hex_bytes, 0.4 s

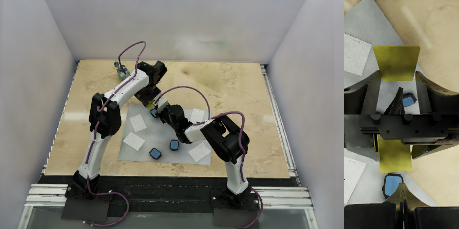R -51 896 553, -60 27 75, 73 -20 65, 0. L -98 883 589, -25 94 24, 64 -3 77, 53. Camera 966, 2 86 50, 100 -2 0

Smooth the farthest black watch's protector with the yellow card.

6977B680E7D07C9843FFF77F7E48F3834836827DB1
